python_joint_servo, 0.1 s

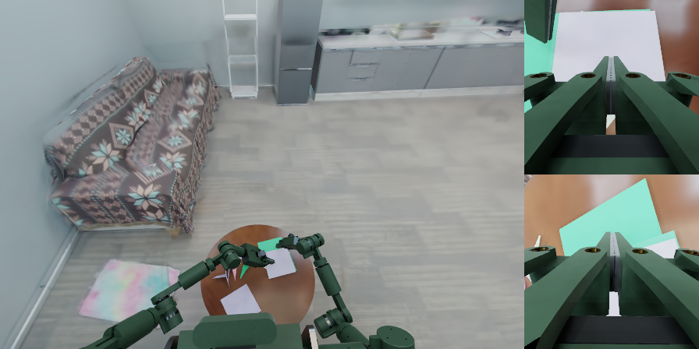R joints 132 -101 72 71 19 -83 -145, 579 -175 35, 37 43 -82, -7 -87 -49, 0. L joints -126 -110 148 -60 -35 58 23, 486 -130 42, 12 -63 -77, -98 -18 0, 0. Camera -62 -45 1274, 69 -4 -72, -6 -100 0
right.servo_j([2.312, -1.769, 1.265, 1.234, 0.338, -1.445, -2.538])
right.gripper.move(0.000)
left.servo_j([-2.201, -1.921, 2.585, -1.055, -0.619, 1.016, 0.402])
left.gripper.move(0.000)

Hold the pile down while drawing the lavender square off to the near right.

right.servo_j([2.319, -1.738, 1.232, 1.226, 0.376, -1.426, -2.522])
left.servo_j([-2.175, -1.947, 2.534, -1.053, -0.575, 1.041, 0.433])
